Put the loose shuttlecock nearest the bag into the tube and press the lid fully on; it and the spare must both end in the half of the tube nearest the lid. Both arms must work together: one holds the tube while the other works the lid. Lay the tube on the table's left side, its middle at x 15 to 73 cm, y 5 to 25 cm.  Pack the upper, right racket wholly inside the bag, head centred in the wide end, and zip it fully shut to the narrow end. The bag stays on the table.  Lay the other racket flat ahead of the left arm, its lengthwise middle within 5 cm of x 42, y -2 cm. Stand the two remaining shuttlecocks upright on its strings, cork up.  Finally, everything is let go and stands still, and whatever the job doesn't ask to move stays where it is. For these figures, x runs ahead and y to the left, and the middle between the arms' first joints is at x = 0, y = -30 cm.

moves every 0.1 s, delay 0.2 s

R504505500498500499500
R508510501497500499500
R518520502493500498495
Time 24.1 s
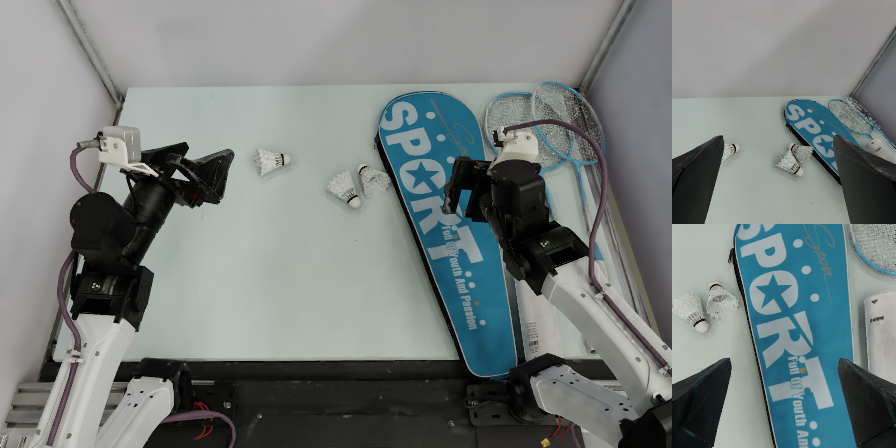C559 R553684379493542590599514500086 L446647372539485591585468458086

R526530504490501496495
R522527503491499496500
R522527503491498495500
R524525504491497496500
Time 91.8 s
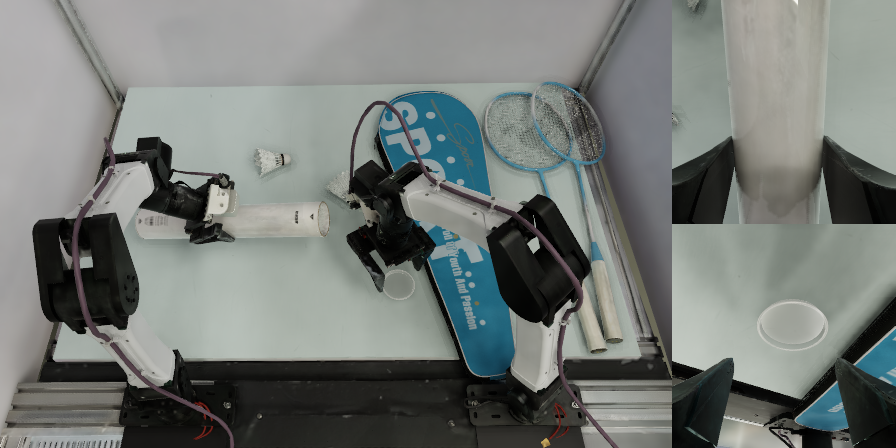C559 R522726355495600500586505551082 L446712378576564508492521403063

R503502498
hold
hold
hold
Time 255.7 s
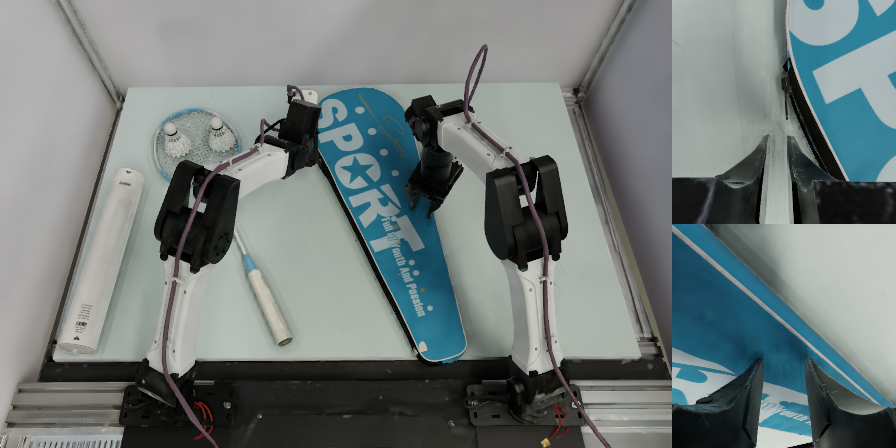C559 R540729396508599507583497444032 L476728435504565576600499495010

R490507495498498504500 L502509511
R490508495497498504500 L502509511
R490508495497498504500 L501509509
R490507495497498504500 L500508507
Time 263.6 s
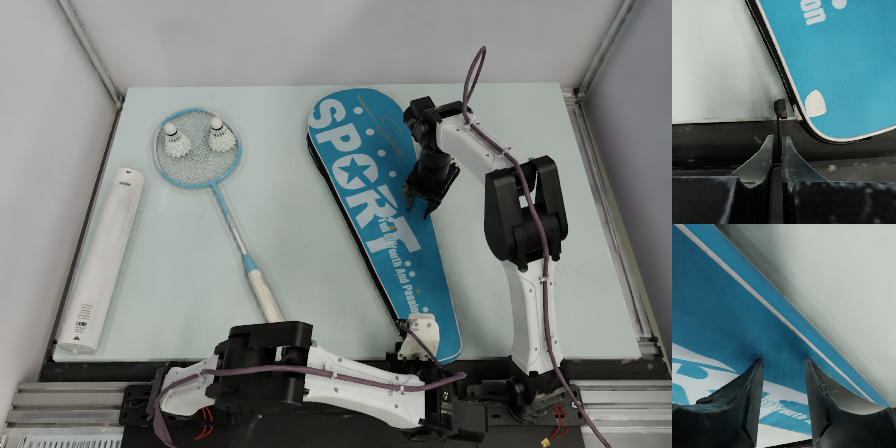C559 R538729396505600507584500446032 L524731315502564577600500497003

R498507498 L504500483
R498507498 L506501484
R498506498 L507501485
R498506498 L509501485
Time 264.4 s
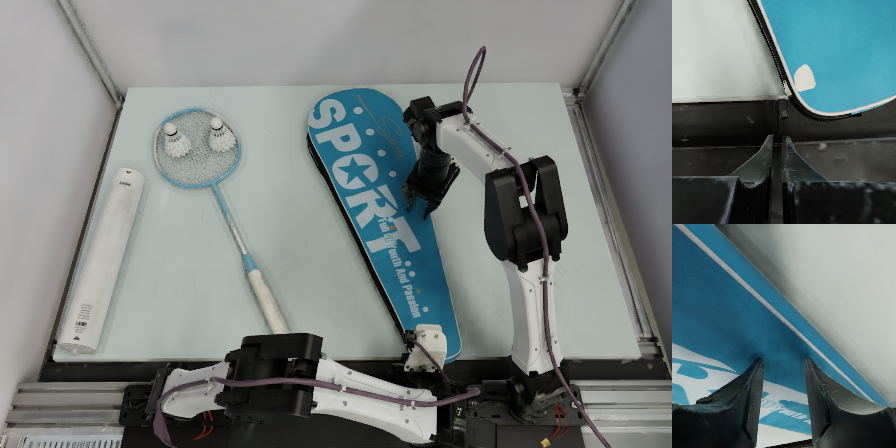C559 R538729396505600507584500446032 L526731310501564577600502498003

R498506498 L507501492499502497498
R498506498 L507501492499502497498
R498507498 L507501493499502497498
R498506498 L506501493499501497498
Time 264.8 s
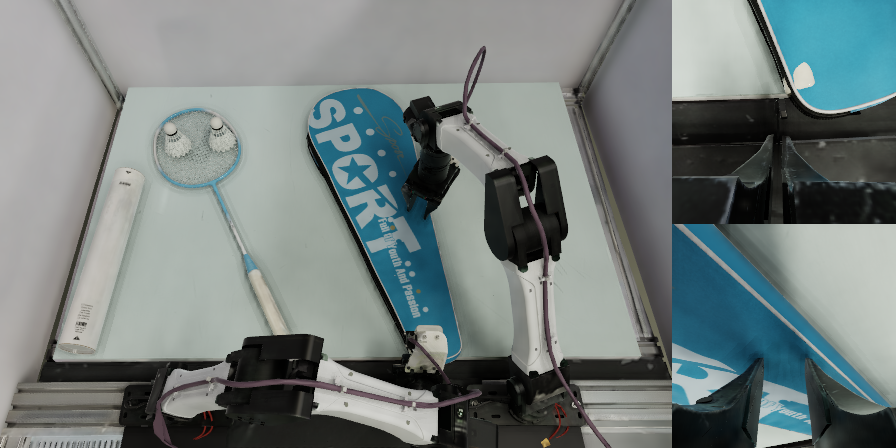C559 R538729396505600507584500446032 L526731310501564577600502498003

R498507498 L505501493
R498506498 L505501494
R498506498 L505501494
R498506498 L505501494
R498507498 L505500494
R498507498 L504501495
R499507499 L504501496
R499507499 L504500497
R499507500 L504500497
R499507500 L503500498
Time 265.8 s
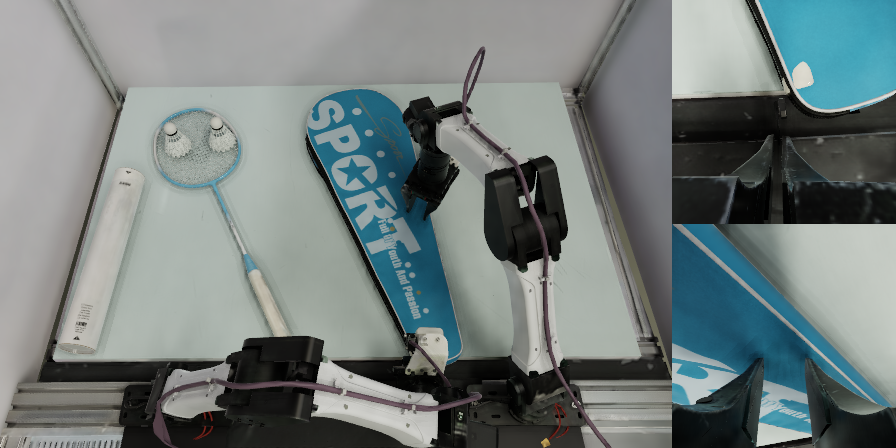C559 R537729395504600506584500446032 L527731309502564577600501497003

R499507500 L503500498
R499506501 L503500499
R500507501 L503500499
R500507501 L502500500
R500506502
R500506502
R500506502 L501500499
R500506502 L501500498
R500506502 L501500496
R500506502 L501500494
R500507502 L502500494
R500506503 L503500493
R500507504 L502500494
R500506505 L500500496
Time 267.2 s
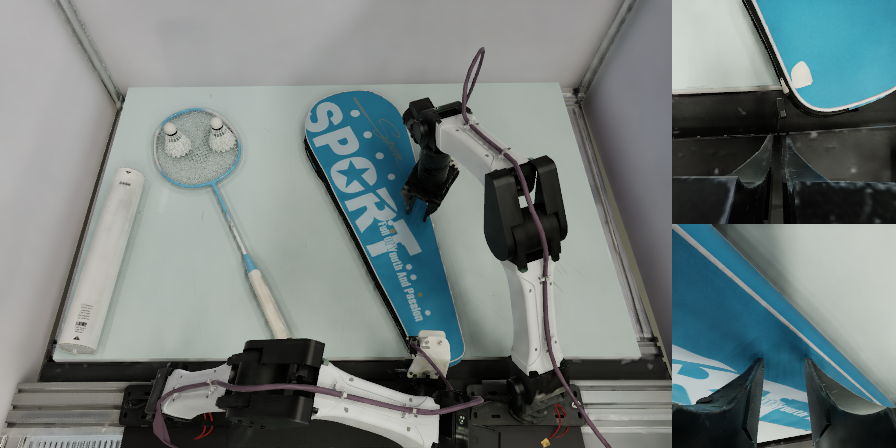C559 R537729394504600504585499447032 L528731308503564577600500496003

R500507506 L498500497
R499506506 L497500498
R500506507 L497500498
R500506507 L497500498
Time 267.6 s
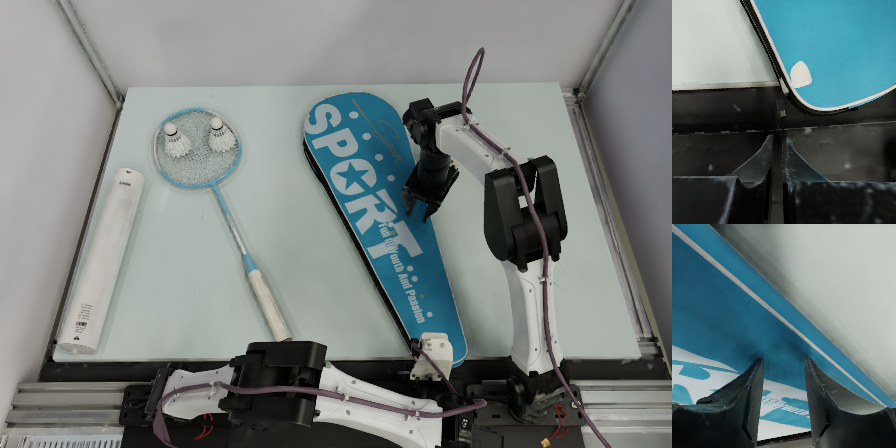C559 R537729393503600503585499447032 L529731307504564577600499496004

R500506507 L497500499
R500506507 L497500499
R500506507 L497500499
R500506507 L497500499
R500506508 L497500500
R500506508 L496500500
R500506508 L496500500
R500506508 L496500500
R500506508 L497500501500500502514
R500506508 L497500501500500502513
R501506509 L497500501500500502512
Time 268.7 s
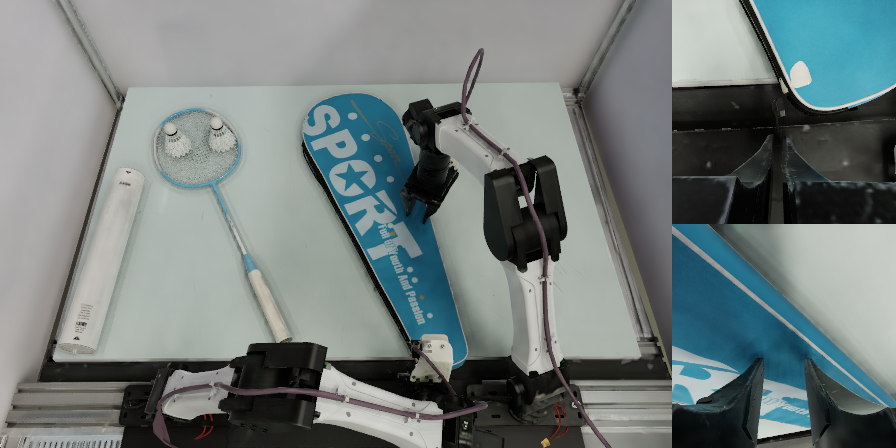C559 R537729393503600503585499447032 L529731306504564577600498497004

R501506509 L493495513505500503500
R501506508 L492493522507499504500
R500506509 L492493522507498504500
R501506509 L493493520507499504500
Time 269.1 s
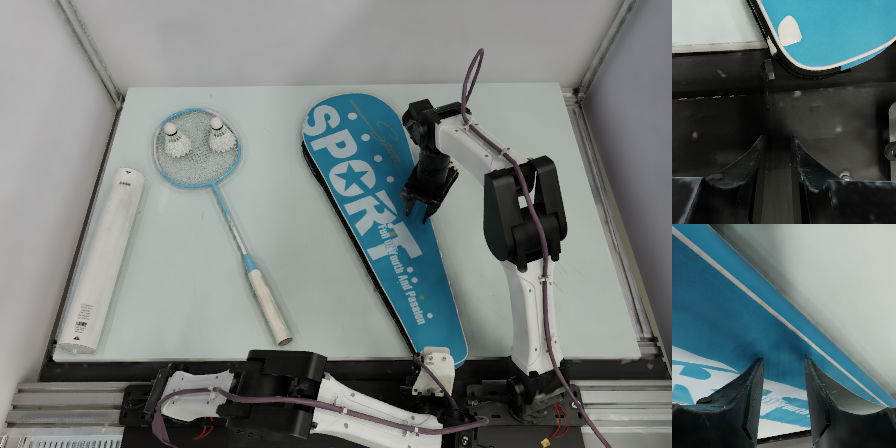C559 R537729393503600503585499447032 L531733300507569572600495495016

R501506509 L493494514506500504500
R501502507 L494493506505502503500
R502499505 L495492501503502502500
R505488500 L494487497
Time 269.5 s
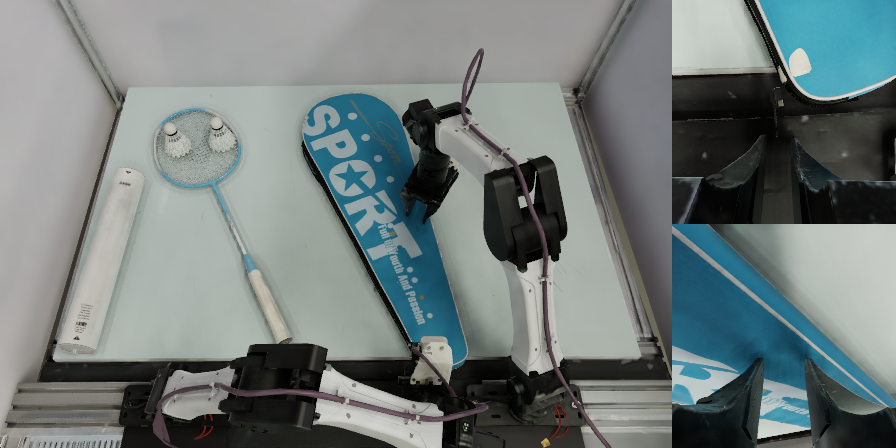C559 R537729393503600503585499447032 L529732305504566575600498497016

R508478495 L492482494
R517462487 L488471495500501500516
R525447480 L486461498500501498516
R535432478503501499500 L479447503500501497524
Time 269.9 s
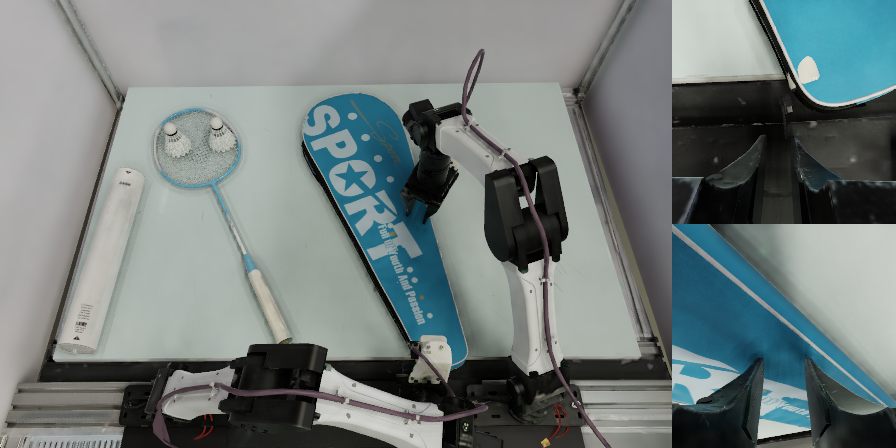C559 R537729392503600503585499447032 L528731306501565576600501497018

R530436486505501500500 L482455502499501496514
R536435485505501500500 L476455506500501498510
R530450488503501499500 L478464507500501499507
R524459491 L477470507500501501506
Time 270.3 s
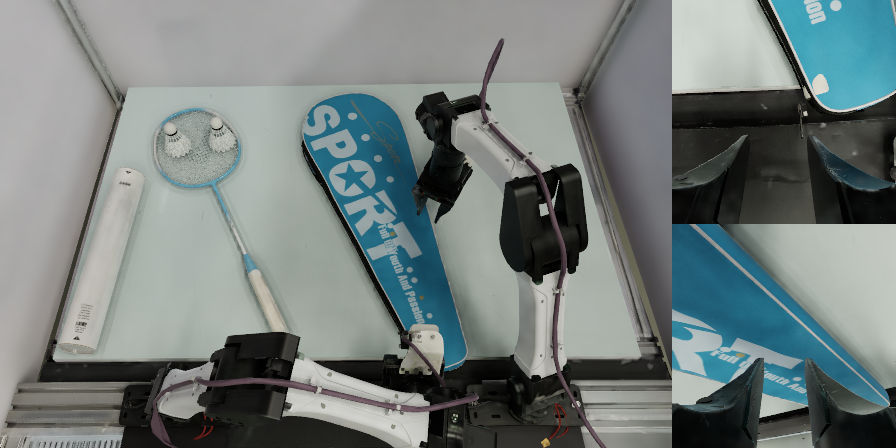C559 R541719387503600503585499448032 L524721307503564576600500497043

R518464496503501499500 L481473506500501500505
R515466500504501500500 L484477506
R514467502505501500500 L486481506
R514468503506501500500 L488484505
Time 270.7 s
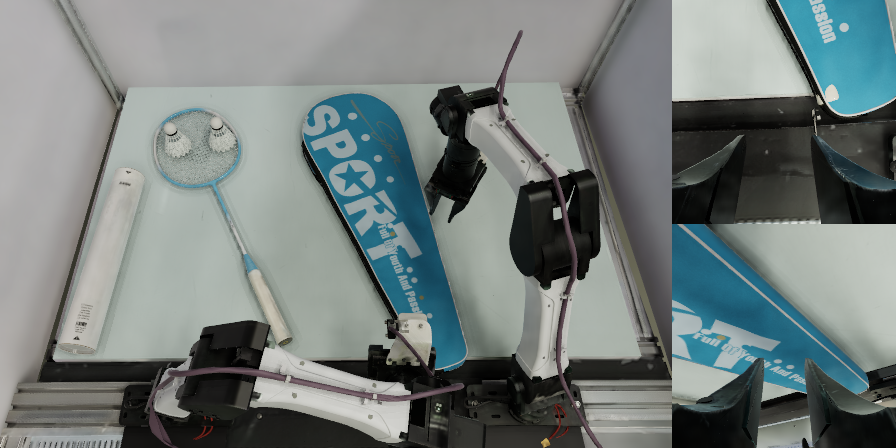C559 R546713384503600500585498448032 L518711308504564577600498497050

R513470503506502500500 L490486503
R511471505506502500500 L492486503
R510472508506502500500 L493486503
R509472510507502500500 L494485503
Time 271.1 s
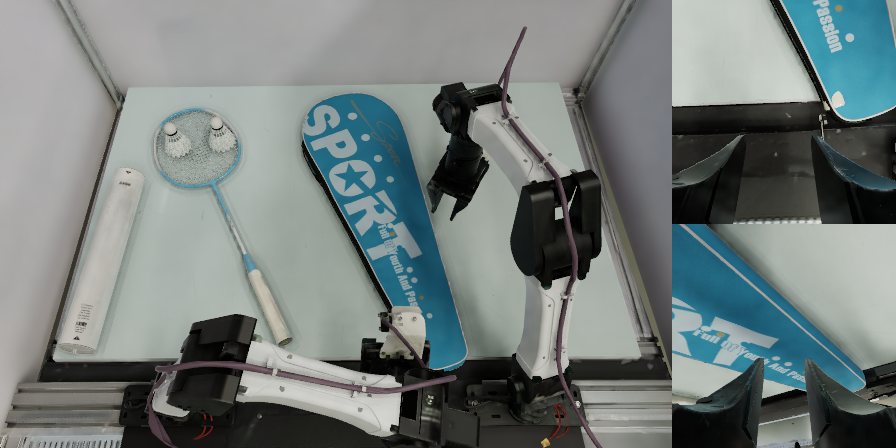C559 R547712384503600500585497448032 L516708309503564577600499497050

R509476510506502499500 L495484503
R510479507504502499500 L496486502
R510481505504502499500 L497487501
R511483504503502499500 L499488500
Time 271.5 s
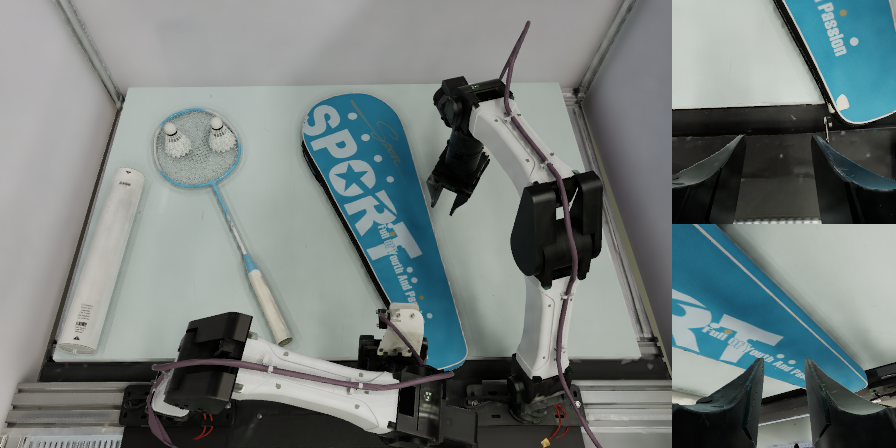C559 R546709385502600503585500448032 L515707310502564577600500497050

R511484503503502499500 L499488500
R511484503503502499500 L499489500
R511484503503502499500 L500489500
R510485503503502499500 L500490500
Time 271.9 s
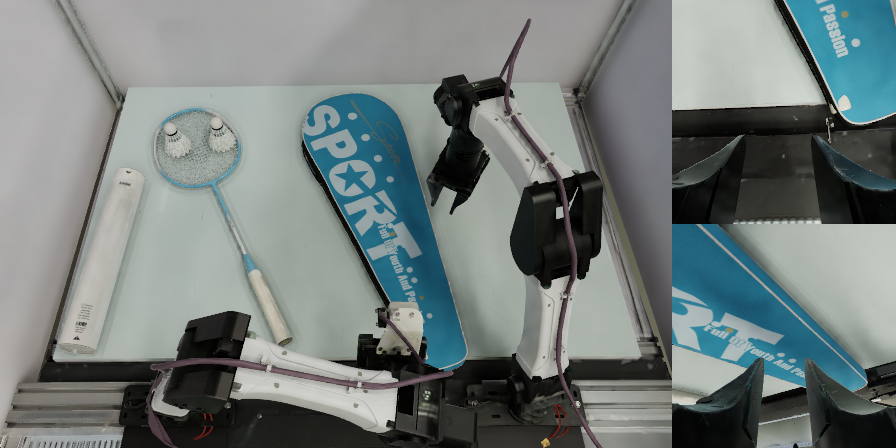C559 R546708386502600503585500448032 L514707310502564577600501497050

R507488502503501499500 L500494500
R504491500
R502493500
R502494500
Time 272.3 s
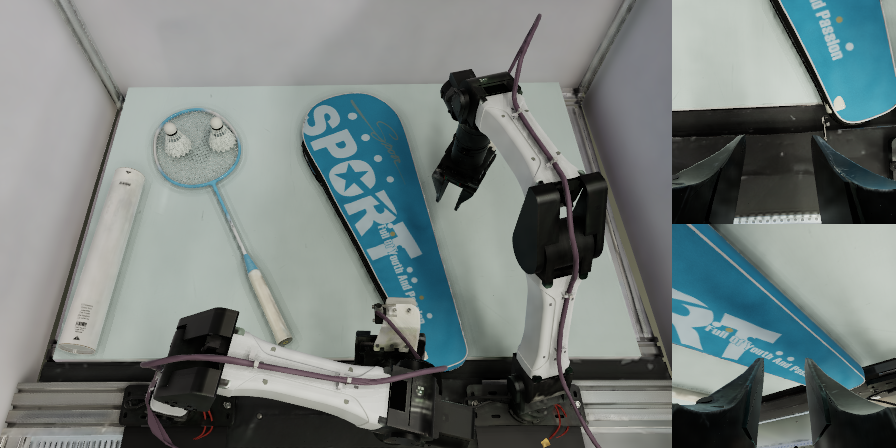C559 R549706386502600503584500446032 L514704310504564576600498496050

R501494501
R501495501
hold
hold
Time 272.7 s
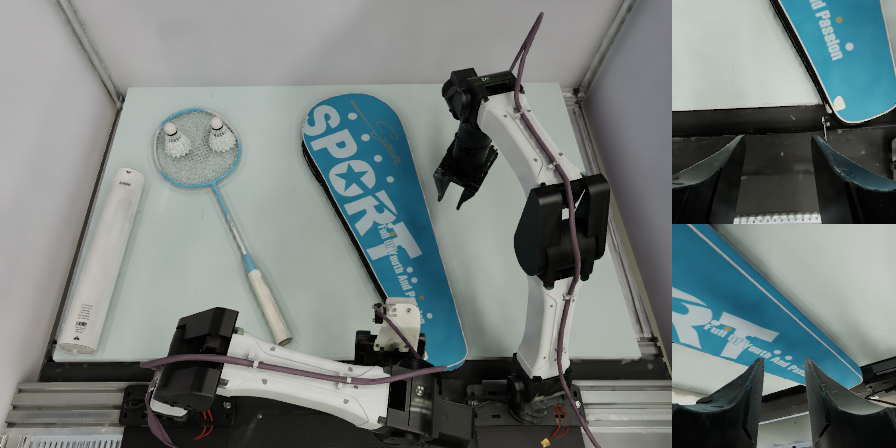C559 R549705386503600504584500447032 L514703310504564576600498496050

R499502501
R499502501
R499502501
R499502501
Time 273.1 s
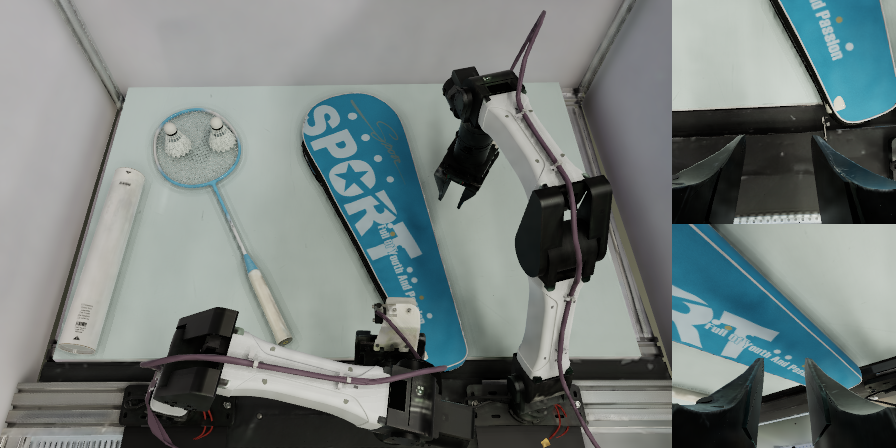C559 R549704386503600505585500447032 L514703310504564576600498496050

R499502501
R499502501
R500502501
R500502501
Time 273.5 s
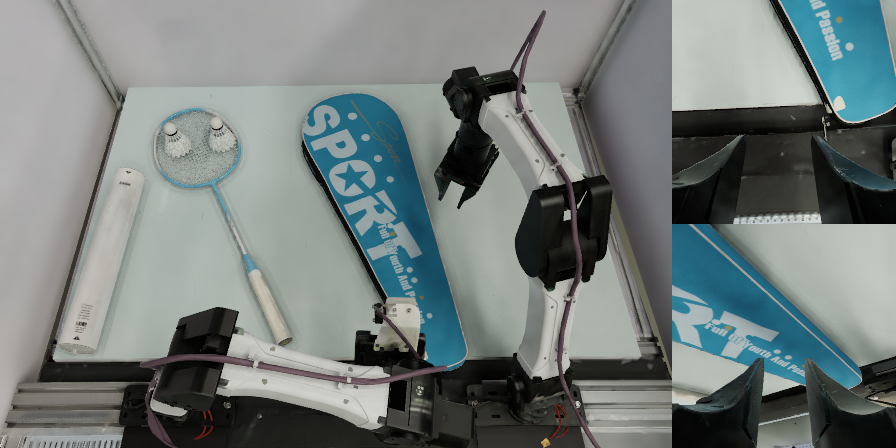C559 R549704386503600505585500447032 L514703310504564576600498496050

hold
R499502501
R499502501
R499502501
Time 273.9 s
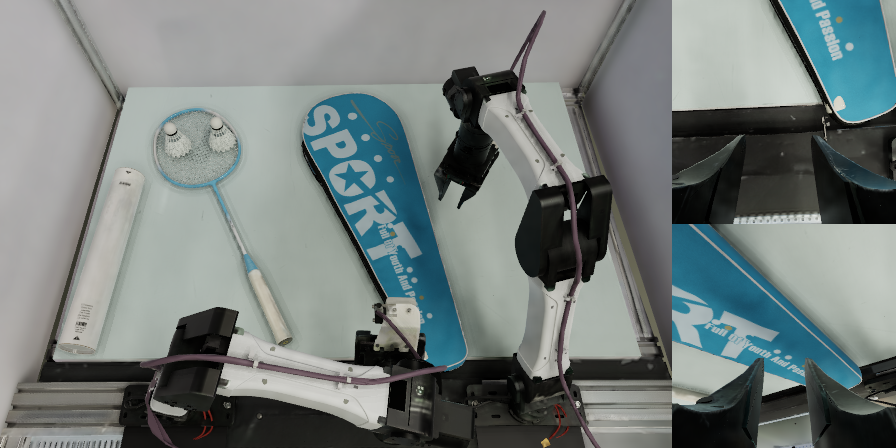C559 R549704386503600505585500447032 L514703310504564576600498496050

hold
hold
hold
hold
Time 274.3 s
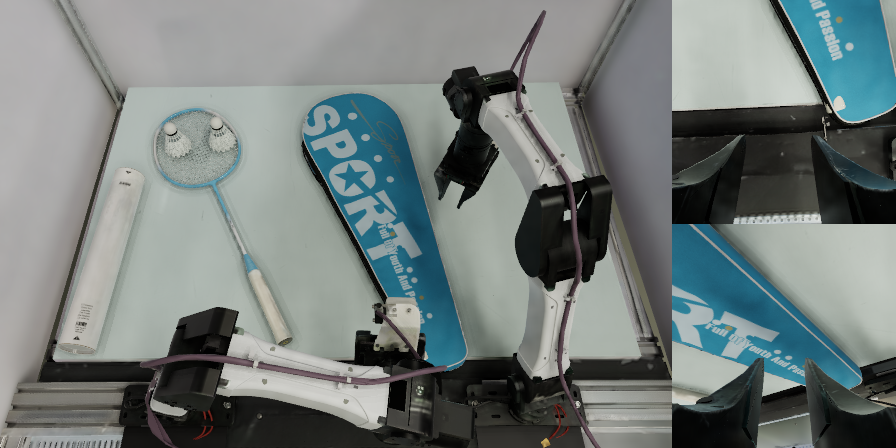C559 R549704386503600505585500447032 L514703310504564576600498496050

done
